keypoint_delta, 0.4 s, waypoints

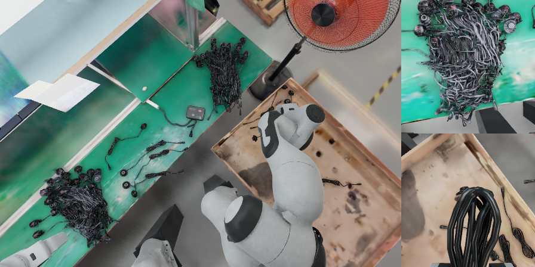R 377 904 165, -3 100 -1, -10 1 99, 23. L -562 793 -309, 0 100 5, 81 -3 59, 78. Camera 1246, 0 99 16, 100 0 0

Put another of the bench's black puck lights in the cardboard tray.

R608561372503500513513499493 L500500500500500500500500500
